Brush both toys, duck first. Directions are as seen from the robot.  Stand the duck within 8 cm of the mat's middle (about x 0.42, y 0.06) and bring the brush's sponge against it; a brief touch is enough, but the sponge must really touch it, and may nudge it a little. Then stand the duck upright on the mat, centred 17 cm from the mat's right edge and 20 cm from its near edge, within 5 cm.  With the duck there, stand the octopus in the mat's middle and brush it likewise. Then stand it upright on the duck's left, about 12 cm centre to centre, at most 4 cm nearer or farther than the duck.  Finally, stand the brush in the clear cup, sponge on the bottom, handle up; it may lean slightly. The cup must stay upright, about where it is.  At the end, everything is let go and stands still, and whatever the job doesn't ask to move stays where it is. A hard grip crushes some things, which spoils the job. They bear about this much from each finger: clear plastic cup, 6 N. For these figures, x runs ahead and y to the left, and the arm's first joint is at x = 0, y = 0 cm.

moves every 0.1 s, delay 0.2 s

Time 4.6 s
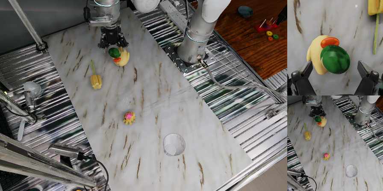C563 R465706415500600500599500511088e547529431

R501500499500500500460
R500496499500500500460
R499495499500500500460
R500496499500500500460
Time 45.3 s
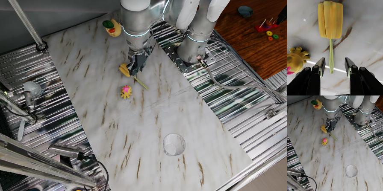C563 R495706383502600502434503425055e554528426

R471500456499497501506
R477506466
R485505477
R489503485500499500500
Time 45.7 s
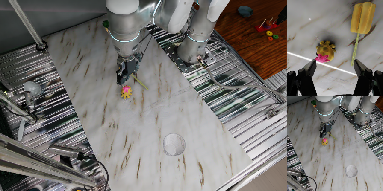C563 R484703366500600500437500423076e551529423

R494501493
R497500497
hold
hold
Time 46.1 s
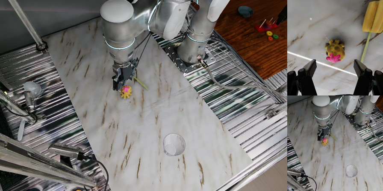C563 R481703363500600500437500422076e547530419

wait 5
R500507500
R500514500
R502526502
R503535504
R505531506
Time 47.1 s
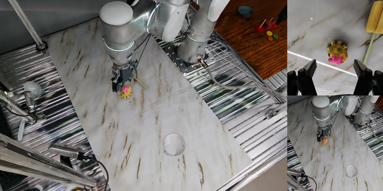C563 R480708361499600499438498422076e544532415

R505523507
R502509503500500499460
R502501502500500500460
R500496501500501500460
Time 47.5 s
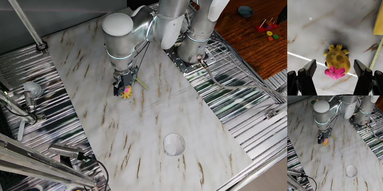C563 R481717362500600500438500422074e538535410

R500495500500501500460
R500496500500500500460
R499495499499500500460
R499497499499500500460
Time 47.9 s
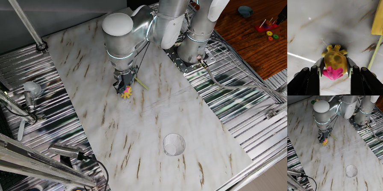C563 R481715363500600500438500422045e539534410

R499498499
hold
hold
R498492501
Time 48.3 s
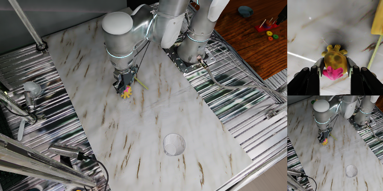C563 R482715363501600500438500422045e540534412

R497485501
R481480511
R467479520
R450486533500503501490
R442493538499503501490
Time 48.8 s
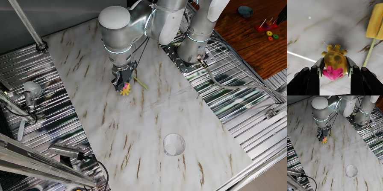C563 R474708369501600500439501420045e540533416

R440498544499503501490
R441499547500503501490
R450499552500503500490
R457499558500503500490
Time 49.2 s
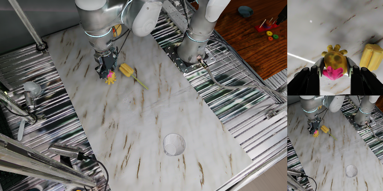C563 R453708386500600500440500420045e535535419

R478499566500503501490
R497499569500503501490
R523500568
R537502565
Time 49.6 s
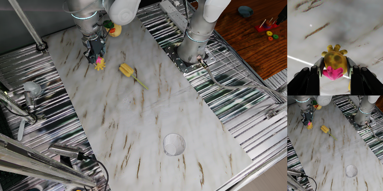C563 R444707407499600500439499421045e533535424

R547503561
R551503560
R549505555
R545507550
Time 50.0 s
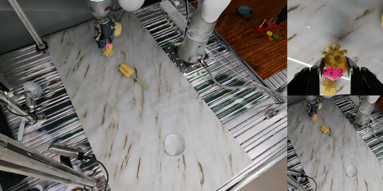C563 R458707430499600500439499421045e541532431

R532516533
R520522518
R511521506
R508516503
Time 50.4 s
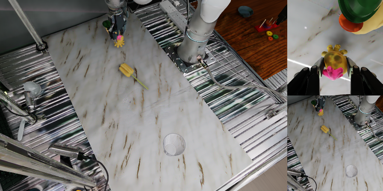C563 R469712444499600500438499422045e543531434

R504508502500500499531
R503504502500500499531
R502501501500501500531
R501501501500501500522
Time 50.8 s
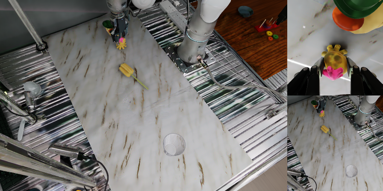C563 R470715444500600500438500422060e540532434

R501500501500500500508
hold
hold
hold
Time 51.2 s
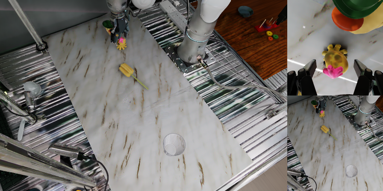C563 R470715445500600500438500422076e541531434

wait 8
R500494500
R500488500
R497472495
R496460490
R488461468502500506464
R485468448505500509464
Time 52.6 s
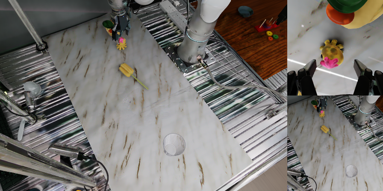C563 R471705443500600501436501424075e551529435

R495488433510497511465
R500502432513496514484
R517512433515495515500
R526516440516497515500
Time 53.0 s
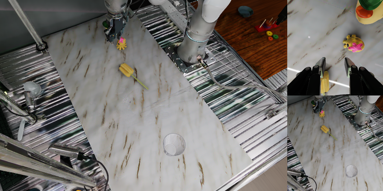C563 R463697420482597513434498425039e559527435

R534514444517496515500
R535510443518497517500
R543506440517495517500
R550506437516493515500
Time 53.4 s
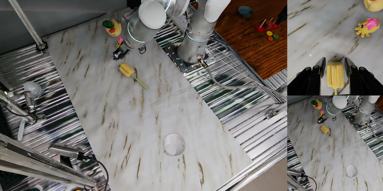C563 R474701403460583538429499429039e554529426

R554508442513493512500
R554510444511494510500e500522416
R545513454506496505500e532517424
R535514463504497504500e552514433
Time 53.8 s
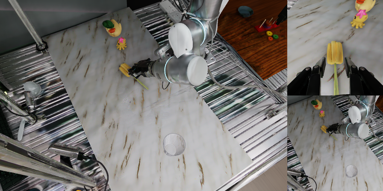C563 R496704384444565552433501426039e551534401

R518513478502499504500e545512452
R506512487e533510468
R498505497
R497501500
